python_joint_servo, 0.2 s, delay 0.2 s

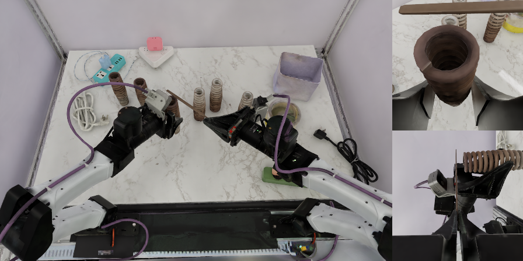R joints 43 57 34 20 -7 90, 217 -12 285, 62 78 -5, -3 -3 -100, 3. L joints -31 61 31 17 8 2, 296 99 187, 75 -62 -23, -63 -77 0, 47. Camera -184 15 936, 49 1 -87, 2 -100 -1
right.servo_j([0.759, 0.989, 0.589, 0.343, -0.116, 1.568])
right.gripper.move(0.003)
left.servo_j([-0.543, 1.063, 0.534, 0.299, 0.136, 0.041])
left.gripper.move(0.047)

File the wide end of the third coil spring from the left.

right.servo_j([0.863, 0.989, 0.567, 0.397, 0.010, 1.568])
right.gripper.move(0.000)
left.servo_j([-0.546, 1.069, 0.535, 0.309, 0.127, 0.039])
left.gripper.move(0.003)
